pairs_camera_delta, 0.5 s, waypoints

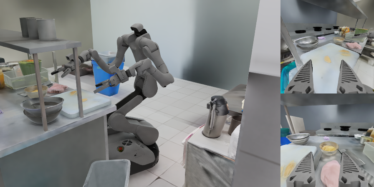R -665 -148 1977, -56 56 -61, -81 -20 55, 119. L -308 -34 1724, -90 42 8, -7 -34 94, 119. Base. Camera 683, 0 -94 -34

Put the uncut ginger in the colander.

R: position x=+0 y=+0 z=+0 | L: position x=+0 y=+0 z=+0 | base forward=+18 left=-14 turn_left=-0.7
